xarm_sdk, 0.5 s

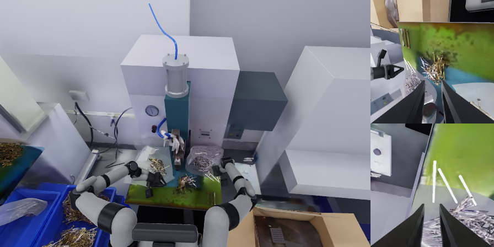R 514 -269 37, 24 6 -97, -24 97 0, 21. L 363 90 152, -4 -67 -74, 4 74 -68, 22. Camera -122 -59 1201, 69 2 -72, 3 -100 0
right.set_servo_cartesian([513.8, -269.0, 37.1, -179.8, 14.5, -165.9])
right.set_gripper_position(199)
left.set_servo_cartesian([362.8, 90.2, 151.9, -137.5, -0.1, 177.0])
left.set_gripper_position(210)

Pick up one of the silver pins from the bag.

right.set_servo_cartesian([515.4, -266.7, 37.3, -180.4, 15.0, -165.9])
right.set_gripper_position(203)
left.set_servo_cartesian([362.7, 90.2, 151.8, -137.5, -0.1, 177.1])
left.set_gripper_position(200)
